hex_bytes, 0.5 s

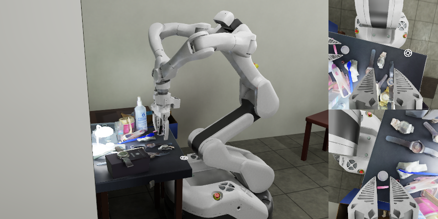R -24 834 1965, 0 100 0, -87 0 -50, 45. L -8 782 1742, -1 100 1, 43 1 -90, 66. Camera 877, 0 34 94, 100 0 0

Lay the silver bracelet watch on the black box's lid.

8008008008008008009B48A97BA8FB7FF80B9866FC
